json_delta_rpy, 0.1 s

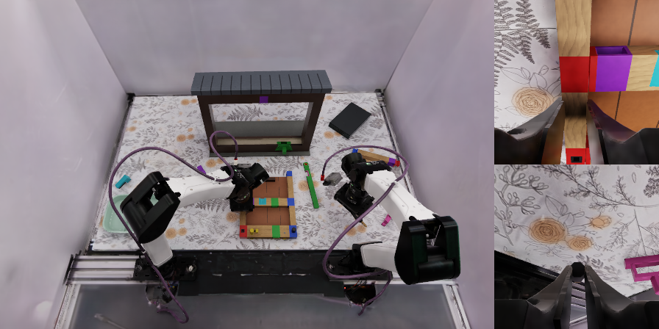R 154 -316 61, 0 -7 -100, 66 -75 5, 12. L 195 59 27, 26 -3 -96, -1 -100 3, 20. Camera -179 23 949, 51 2 -86, 0 -100 -2

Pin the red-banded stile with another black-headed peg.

{"right": {"position": {"x": -3.1, "y": 18.2, "z": 5.6}, "rotation": {"roll": 1.7, "pitch": -3.8, "yaw": -0.2}, "grip": 0.00}, "left": {"grip": 0.00}}
